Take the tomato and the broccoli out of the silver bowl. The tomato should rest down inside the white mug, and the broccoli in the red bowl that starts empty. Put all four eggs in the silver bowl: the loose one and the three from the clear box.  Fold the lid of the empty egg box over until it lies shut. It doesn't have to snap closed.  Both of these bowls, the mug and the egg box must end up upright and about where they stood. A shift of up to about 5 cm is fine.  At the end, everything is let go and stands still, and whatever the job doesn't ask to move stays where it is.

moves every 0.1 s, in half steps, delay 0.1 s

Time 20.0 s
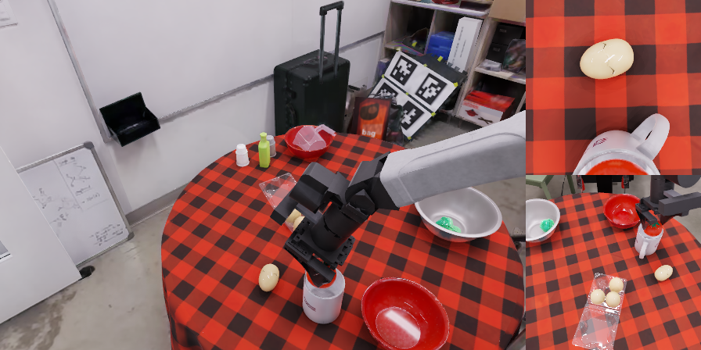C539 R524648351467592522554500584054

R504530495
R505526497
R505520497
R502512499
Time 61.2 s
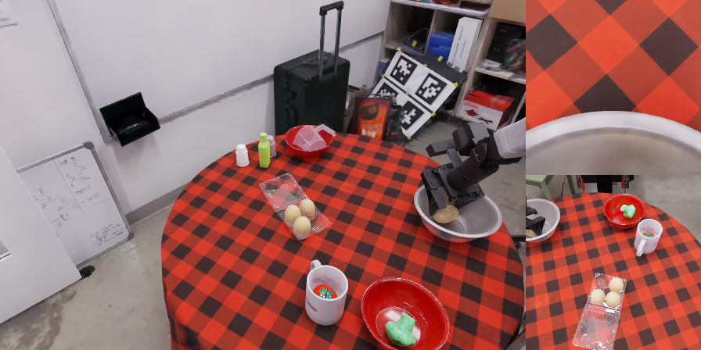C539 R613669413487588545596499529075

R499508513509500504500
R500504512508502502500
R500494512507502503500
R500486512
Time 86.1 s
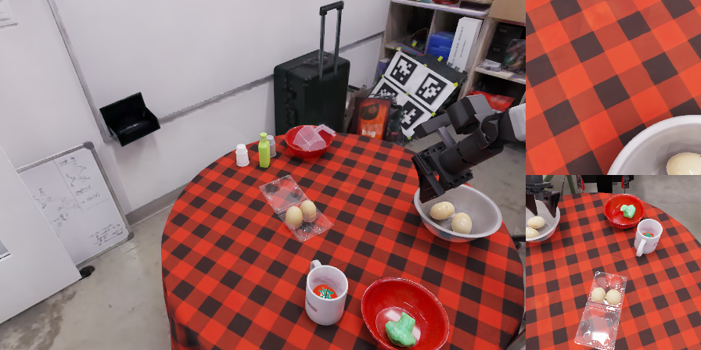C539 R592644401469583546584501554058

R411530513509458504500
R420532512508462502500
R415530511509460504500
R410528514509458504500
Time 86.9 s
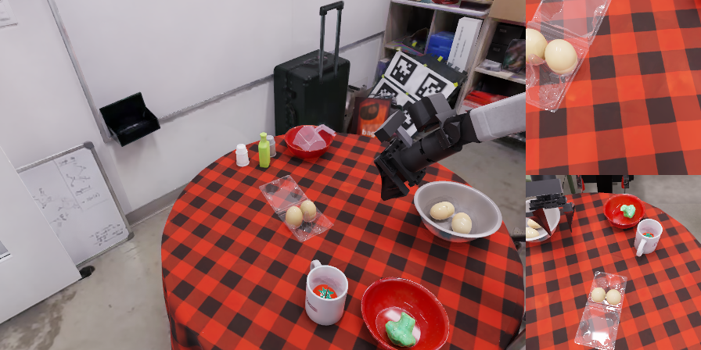C539 R568642405450577540559497581058

R415536504507458503500
R413538501506456501500
R423540499504462500500
R422544493502460499500
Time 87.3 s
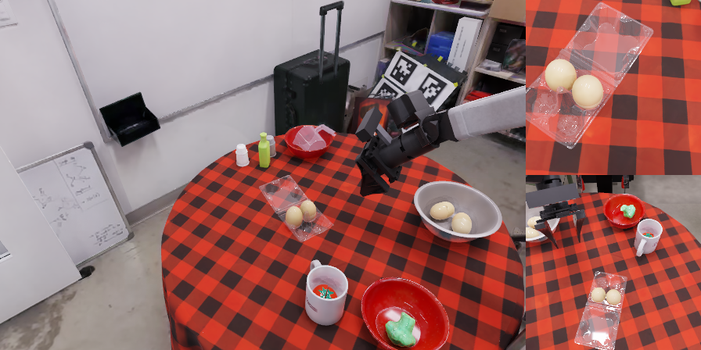C539 R555641409440572535544493590058

R422548485501458497500
R430552487500462496500
R439554482498464497500
R448556478495468496500
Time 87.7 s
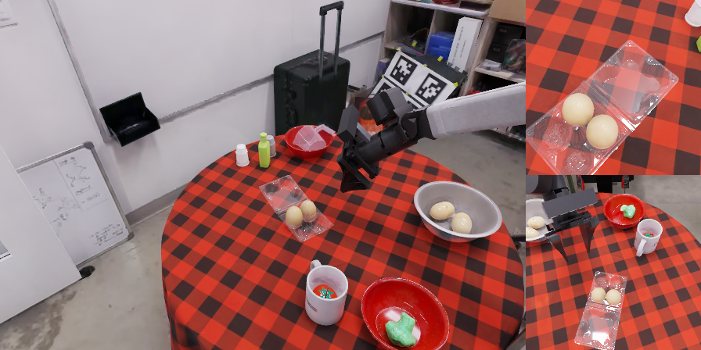C539 R543639411433568528527487595058

R457558480494472494500
R464558480494476494500
R470560479493478493500
R479560478493482493500
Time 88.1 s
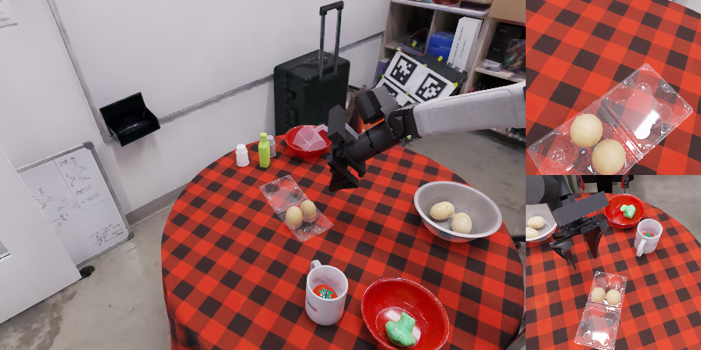C539 R536639411429567522517485597058

R482562478493484493500
R483562477491486494500
R480562480491486494500
R478560481491486494500
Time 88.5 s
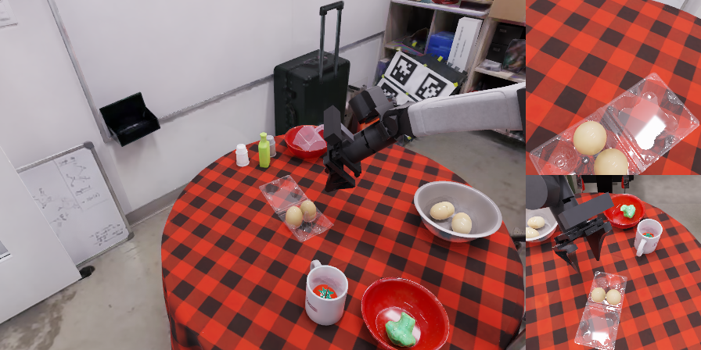C539 R533639411428566519511484598058

R480560480493486493500
R486560478491490494500
R492562477490492492500
R496562479490494492500
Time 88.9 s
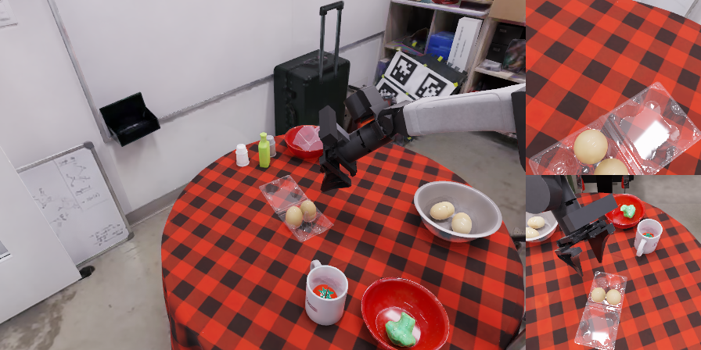C539 R531639411427566517508483598058

R497562481490494492500
R495562482490494492500
R495562482491494494500
R497556481491496494500
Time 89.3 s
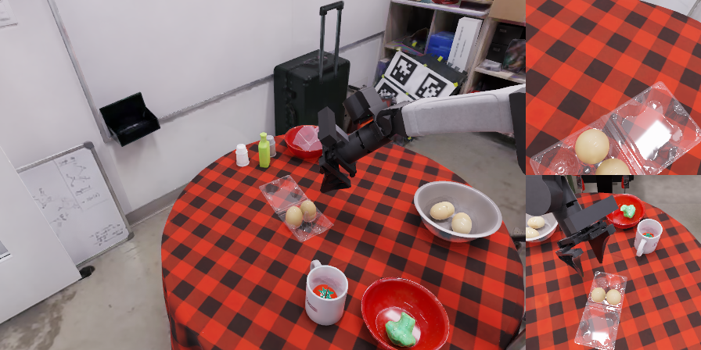C539 R531640411427567516507483598058

R501540483492498495500
R501518490
R503504498
R504502500
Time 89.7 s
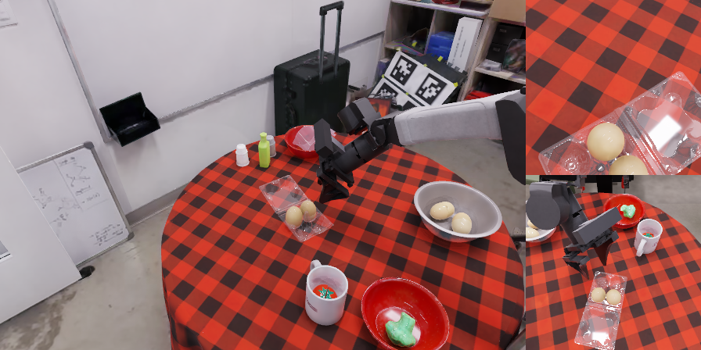C539 R530646409429569513505487599058

R504502500
R504502500
R504502500
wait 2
R502498503
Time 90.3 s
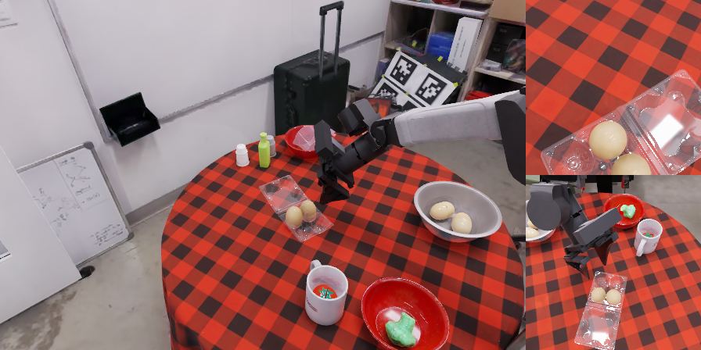C539 R530647408429569512505487599058

R500496504
R500496504
R500496504
R499496503
R499496503
R499496503
R499496503
R498496501
R489504502
R483514503
R464534506
R443554507
R443550507
R440546507
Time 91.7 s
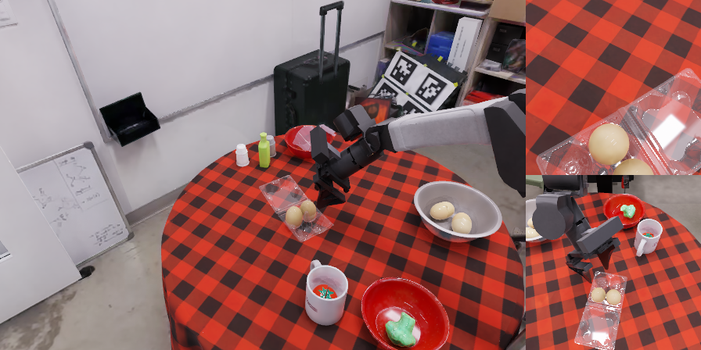C539 R527652408429569511504489599058

R443532515506502501500
R445524525509504504500
R460516523508506502500
R467520516506506498500
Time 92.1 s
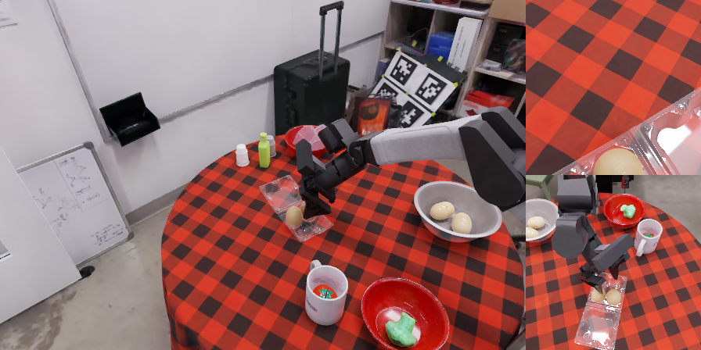C539 R520659408428569509502489599058

R468518518506506498500
R468518518506506498500
R474518512503506498500
R481516507503506498500
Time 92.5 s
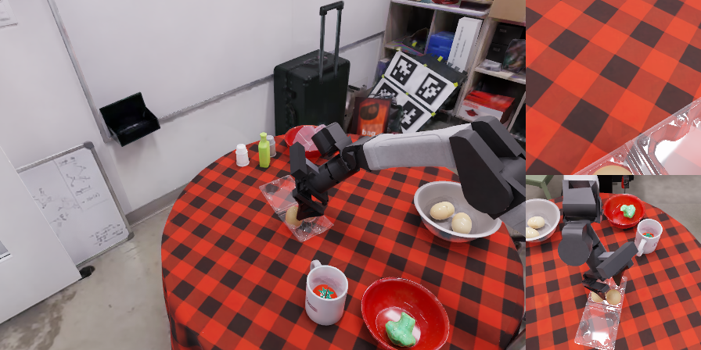C539 R516661410427568510502487599058

R484516505502506496500
R485514507502504496500
R485512507
R490512504502504496500
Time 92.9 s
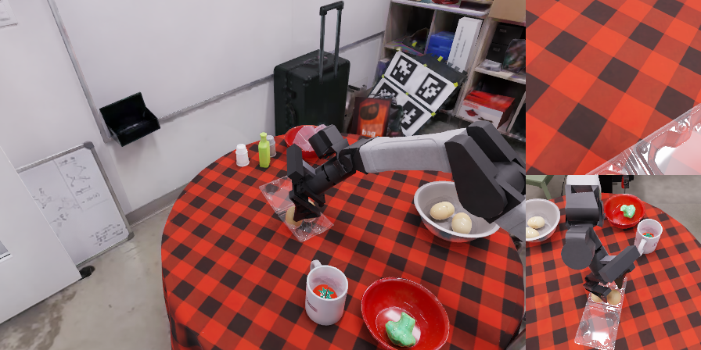C539 R514662410427567511502487599058

R496510500500504496500
R496510500500504496500
R496512500500504496495
R496512500500504496495
R498512497500504496490
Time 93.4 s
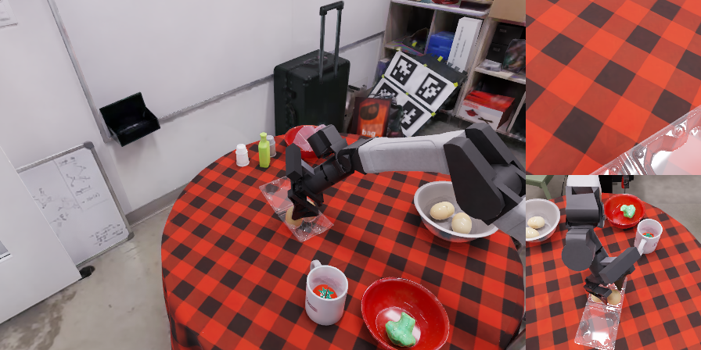C539 R514662411427567512503486599052

R500510496500504496490
R502506496498502497495
R504504500499502498490
R504504500499502498490
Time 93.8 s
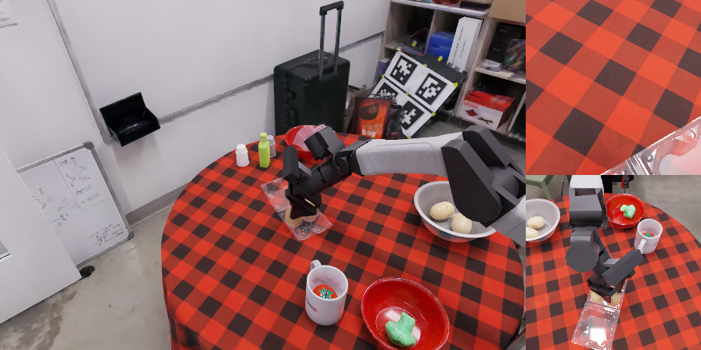C539 R513663411428568513504486599039

R503502501500500500490
R503502501500500500490
R503500501500500500495
R503500501500500500495
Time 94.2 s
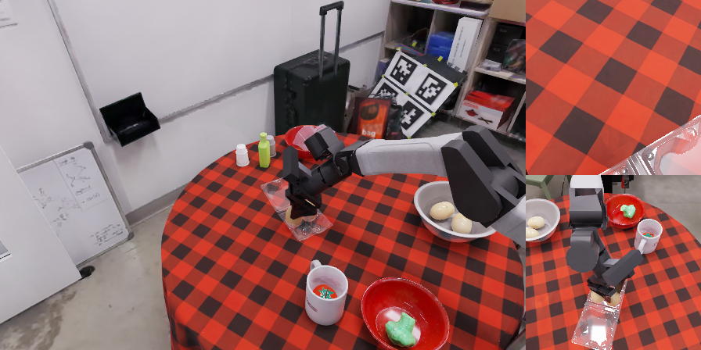C539 R513664410428568513504486599037

R503494501500500500495
R503488501500500500505
R503488501
R503488501
R503488501
R503488501
R503488501
R503488501
R503490501
R503490501
R502490499
R502490499
R500490500
R502490499
R500490500
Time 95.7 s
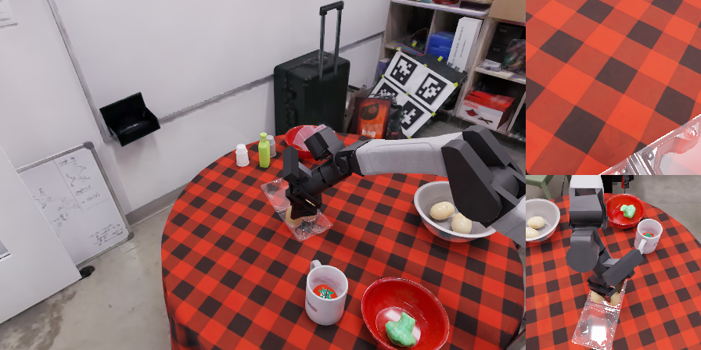C539 R513664410428569512504487599037

R498492501
R497492502
R496492505
R496492505
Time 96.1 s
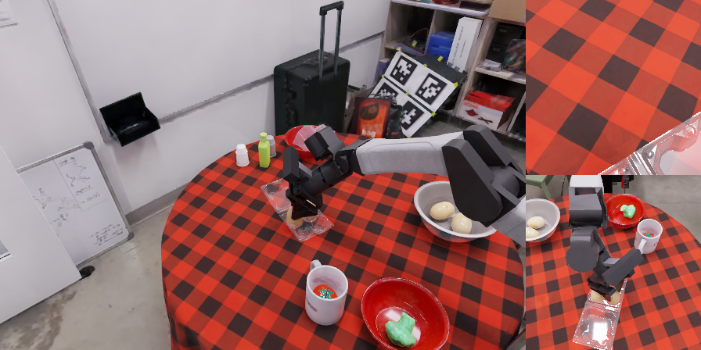C539 R514664410429569512504488599037

R496492505
R496492505
R496492505
R496492505
R495492503
R496492505
R496492505
R498494504
R495484503
R495474503
R496448505500502500500
R496424505499506498500
R504394507497512495500
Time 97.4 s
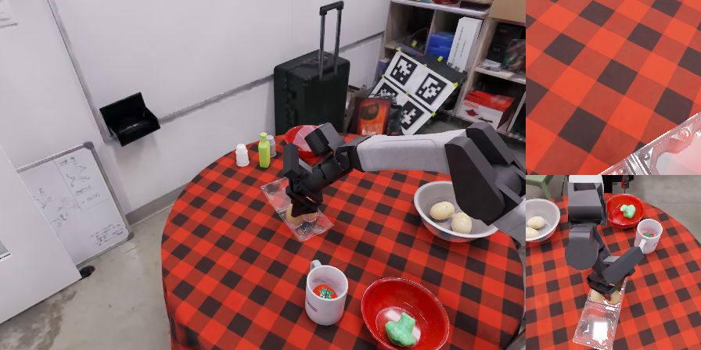C539 R514660410429570512504488599037

R511370507495520492500
R534362502493526488500
R557370493488532484500
R585392482482536478500
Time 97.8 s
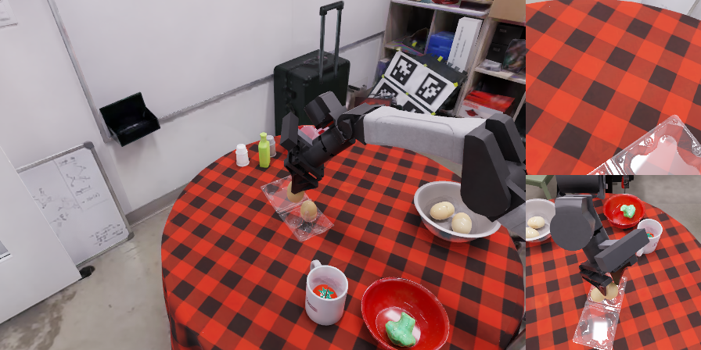C539 R515640412432571517512487598037

R599406480481536477500
R614424482480538475500
R626432487480540475500
R626454489482538478500
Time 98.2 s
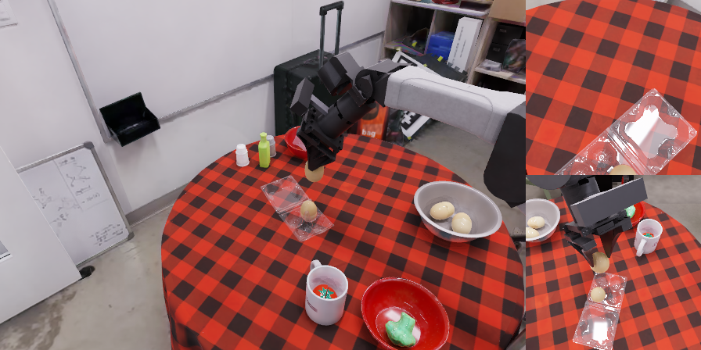C539 R526622409440577522525492596037

R618474489484534482500
R605494486485528484500
R597514486485526484500
R595526490485524484500
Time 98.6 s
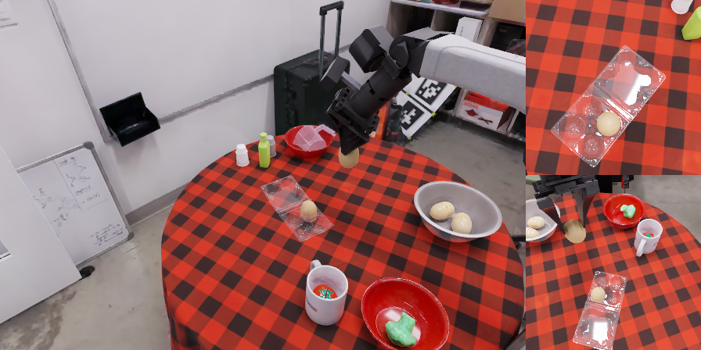C539 R544613408450582527540494592037

R597530489485524484500
R571522496491518489500
R573516496491520489500
R575512495494520490500
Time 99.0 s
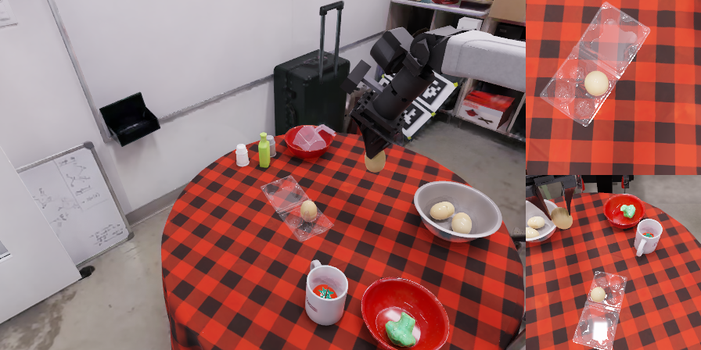C539 R557614406459587526548497587037

R587512492491522489500
R570514498494518490500
R572516502494520490500
R575526495491520489500
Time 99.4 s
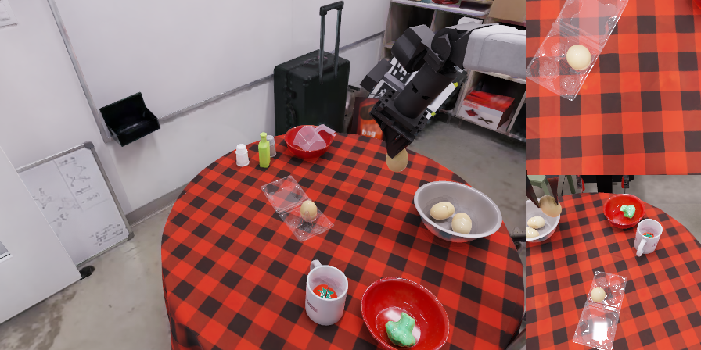C539 R569614405464589528556497583037

R585532489488522489500
R587546492489524486500
R585556496490526485500
R573562499491524486500
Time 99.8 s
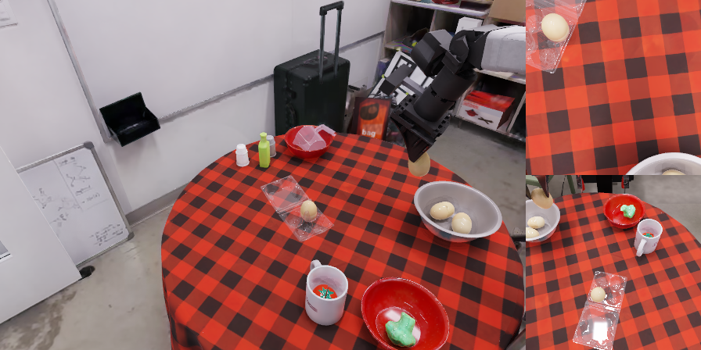C539 R581617403472593526564498577037

R560572505495522489500
R553578514498522489500
R553582516501524490500
R537560521503520493500
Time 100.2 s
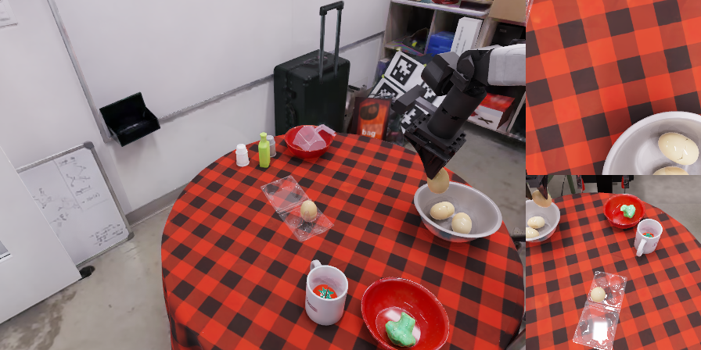C539 R592627399482596521571498570037

R537566521503520493500
R540574522502520492500
R547594515498522489500
R541582512496518490500
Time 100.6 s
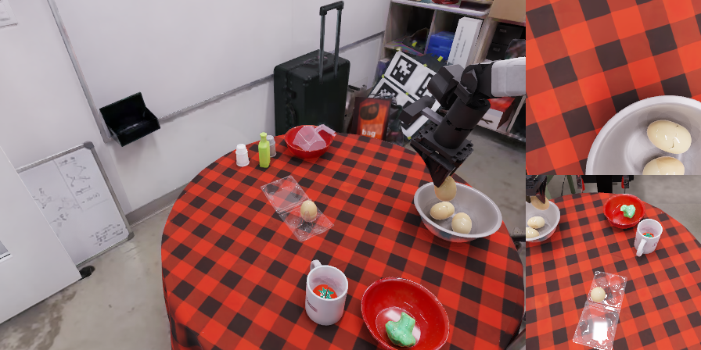C539 R598633400487596523577495564037

R538596511495518492500
R535612511494520490500
R536626505491520489500
R532632501489518490500
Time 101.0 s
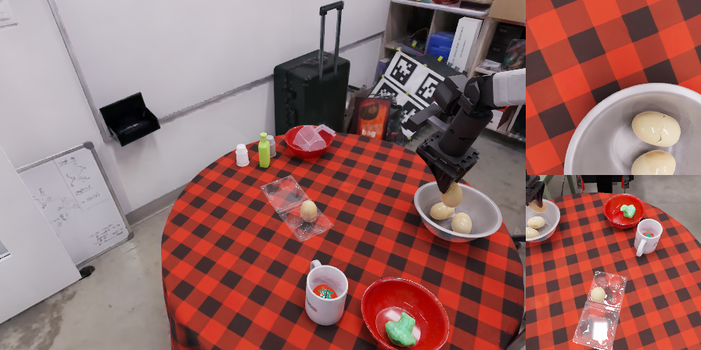C539 R603640401492597524581492558037

R524622501491514494500
R516608507494510494500
R511592507497508495500
R510584505498506497500
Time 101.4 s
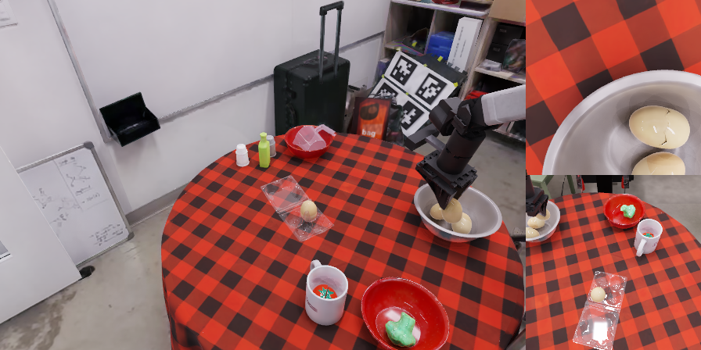C539 R606652400496598521584492554037

R508580502496506498500
R508578497496504498500
R510578496493504497500
R510574494493504497500
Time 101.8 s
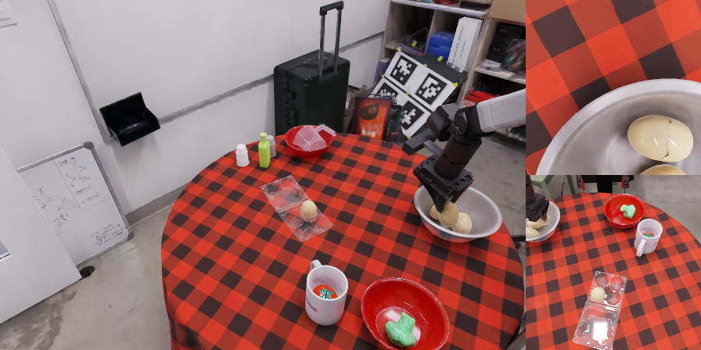C539 R606655402496597523584491553037

R510570494493504497500
R510568494493504497500
R509564492493504497500
R511562491493504497500
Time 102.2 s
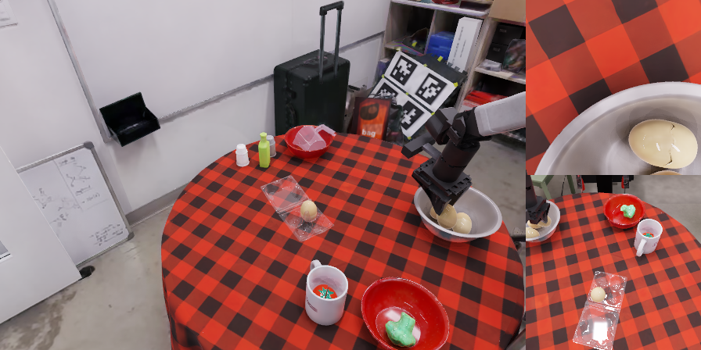C539 R606658402496597523584491553037

R511560488491504496521
R511558488491504496521
R511556488491504496515
R510556489491504496500
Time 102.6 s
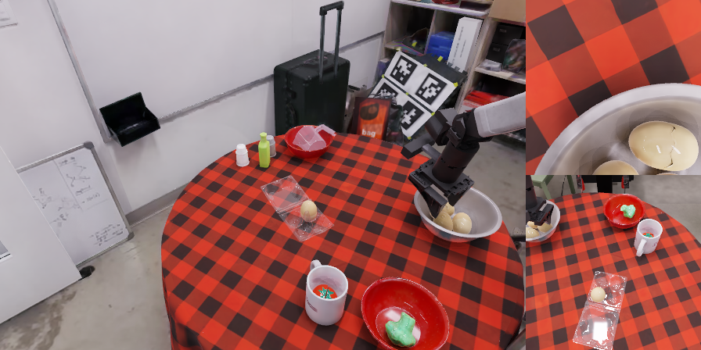C539 R606658402496597524584491553060

R510550489493504497500
R506534494496504498500
R502514499
R499504503
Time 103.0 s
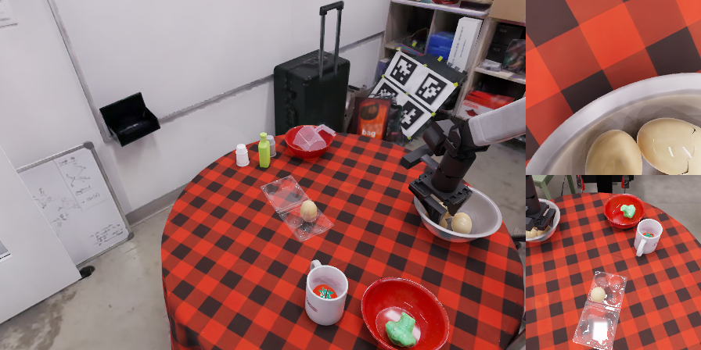C539 R607665400498598520585491552057

R498496501
R499490498
R500490496
R500492496
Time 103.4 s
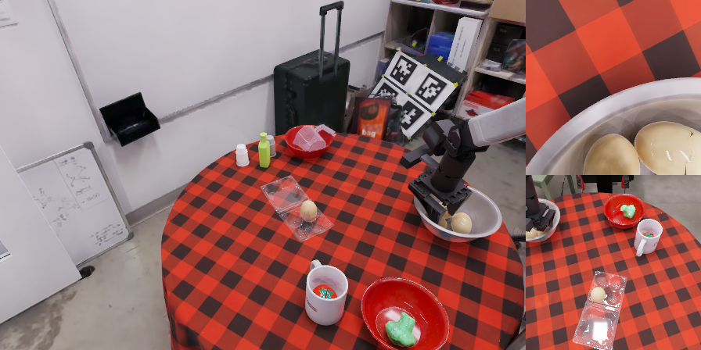C539 R607665401498598521585491551057

R500492496
R500492496
R500492496
R500492496
R501492497
R500492496
R500492496
R500492496
R500492496
R500492496
R501492497
R499492498
R498492501
R499492503
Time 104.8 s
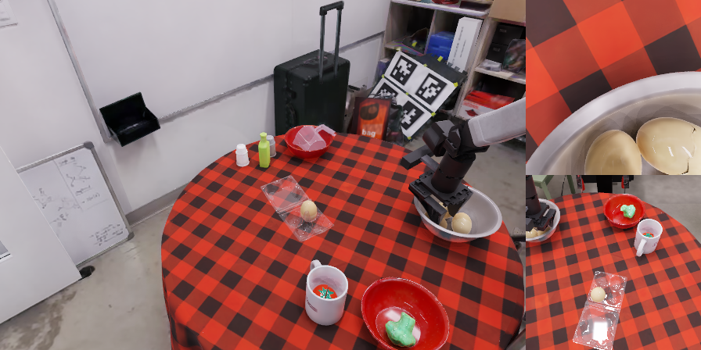C539 R607665400498598520585491551057

R498492504
R499494506
R498496504
hold
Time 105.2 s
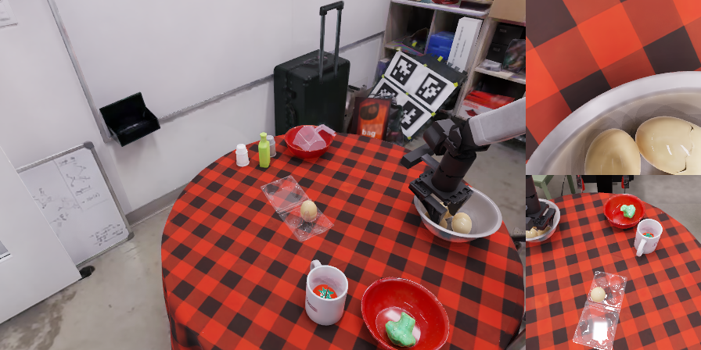C539 R607664400498598520585491551057

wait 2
R499490503
R499480503
R500448504
R498420508504500502500
R482400513510502508500
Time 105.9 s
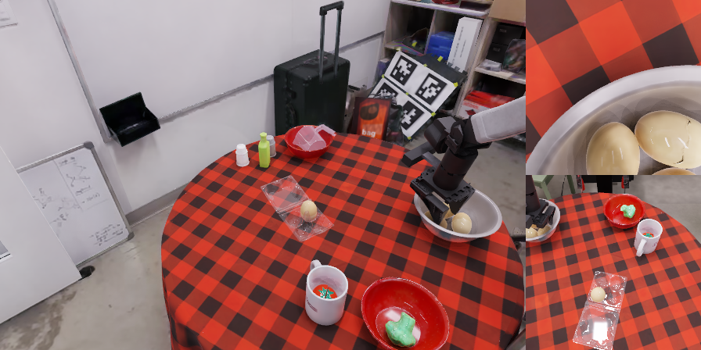C539 R607661399499598519585491551057

R465392520516504511500
R438418518519504514500
R416450513517506515500
R404478506514504515500
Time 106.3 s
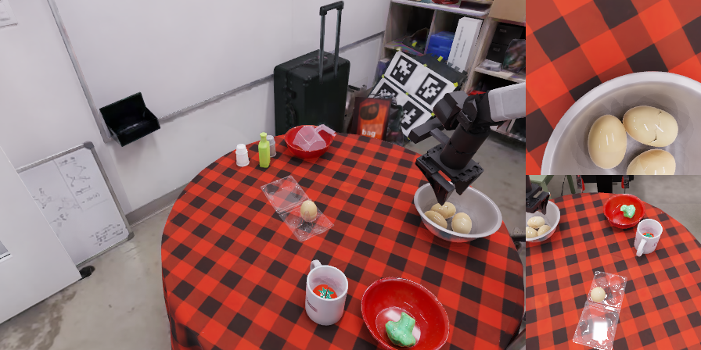C539 R605646401496596527587490548057

R397496506514504515500
R397498513517506515500
R395500517520508516500
R419500518517508513500
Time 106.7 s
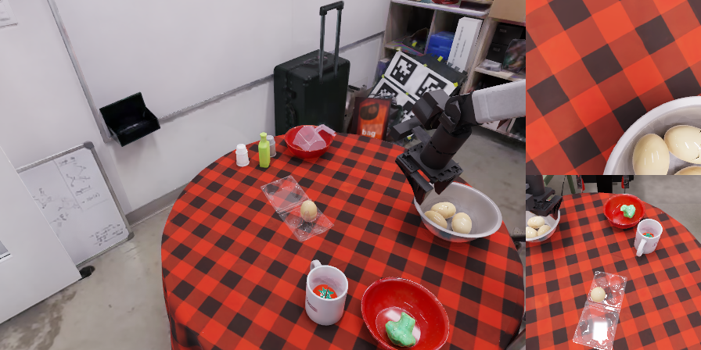C539 R590645400492595531588492548057

R419502518517508513500
R416504517517508513500
R405506518520508513500
R418508516516506511500
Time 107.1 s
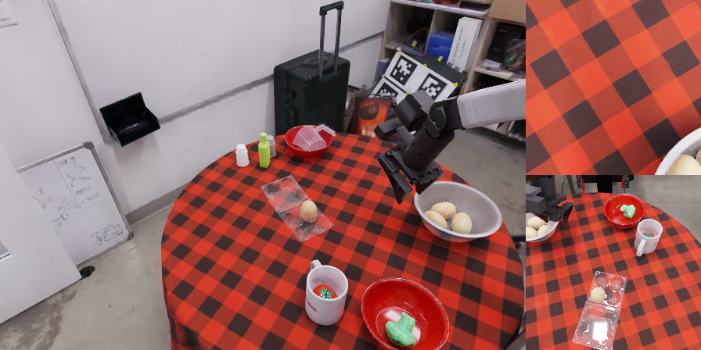C539 R579644400488592537589493545057

R414510517516506511500
R413514519516508511500
R403516523517510513500
R416518525516508511500
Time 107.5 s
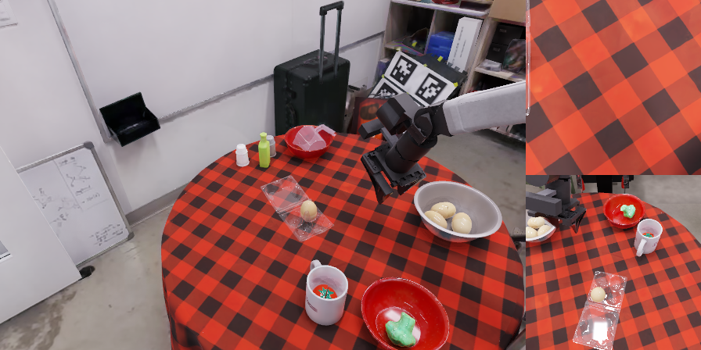C539 R567643399485589543590494543057

R411522523515508512500
R408526523514508510500
R398528522516508511500
R413528519514506510500
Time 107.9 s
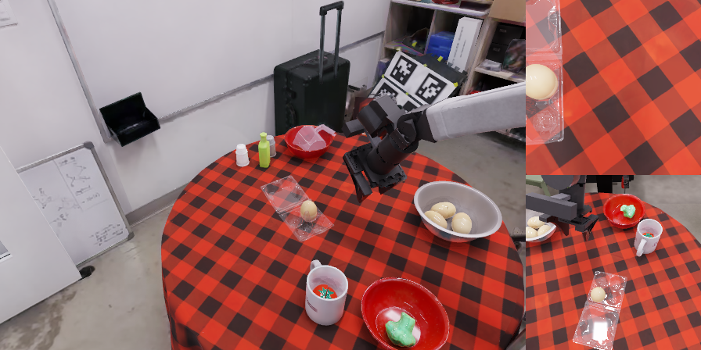C539 R556642400482585549591495541057

R414528517514506510500
R420526520513508509500
R421526524513508509500
R424526518511506510500
